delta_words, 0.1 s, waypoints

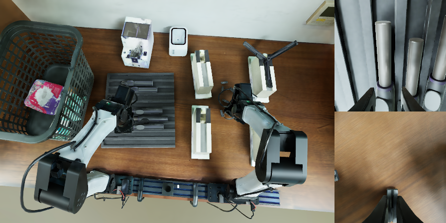R 319 883 273, 21 95 24, 79 -2 -62, 8. L -160 830 206, 2 100 9, -2 -9 100, 24. Camera 897, 1 95 30, 100 -1 0

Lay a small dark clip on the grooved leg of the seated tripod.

R left 1 up 36 away 7 tipaway 4 ccw 3 close 8 L right 0 tipaway 0 close 1
